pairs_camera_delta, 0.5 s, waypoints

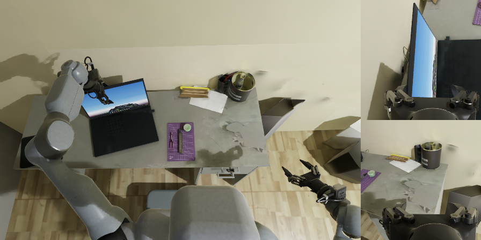R 485 192 1016, -29 -44 85, 94 -31 15, 89. L -355 -127 1191, 24 17 96, 31 92 -24, 89. Camera 1242, -1 -41 -91

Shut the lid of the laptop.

L: position x=+20 y=+62 z=-29 rotation rx=-2.5 ry=+1.3 rz=+0.7
